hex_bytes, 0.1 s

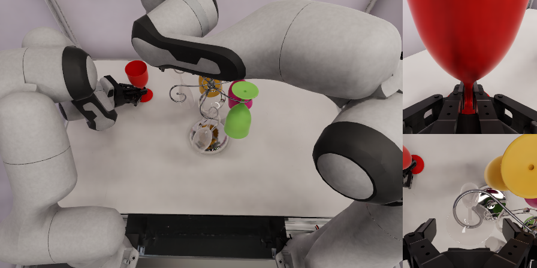R -70 602 563, 6 99 11, 99 -4 -16, 85. L -253 911 734, 69 41 60, 66 0 -75, 10. Camera 947, 0 87 50, 100 1 0

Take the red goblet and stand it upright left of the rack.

800800800800800800002800800800800800800FFD
